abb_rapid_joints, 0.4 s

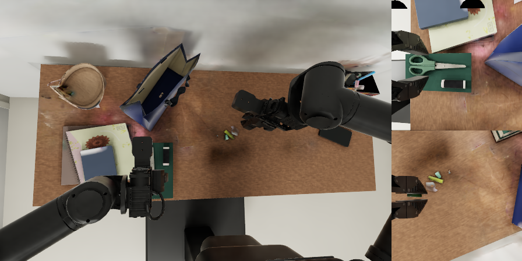R joints -101 -33 100 -103 -110 77 -12, 395 -95 99, 1 5 -100, 93 -38 -1, 11. L joints 63 89 53 -149 165 29 83, 207 234 111, -6 0 -100, 0 -100 0, 47. Camera 301 204 848, 7 -16 -99, -1 -99 16
T_ROB_R: MoveAbsJ [-100.7,-33.1,100.5,-102.6,-109.5,76.8,-12.5], vmax, fine, tool0;
T_ROB_R: g_MoveTo 11.5;
T_ROB_L: MoveAbsJ [63.1,89.3,52.9,-149.1,165.0,28.9,83.0], vmax, fine, tool0;
T_ROB_L: g_MoveTo 46.9;

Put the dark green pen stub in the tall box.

T_ROB_R: MoveAbsJ [-101.4,-34.1,100.3,-103.2,-109.5,77.0,-12.6], vmax, fine, tool0;
T_ROB_R: g_MoveTo 0.0;
T_ROB_L: MoveAbsJ [63.0,89.3,53.1,-149.2,165.2,28.9,83.0], vmax, fine, tool0;
T_ROB_L: g_MoveTo 47.8;
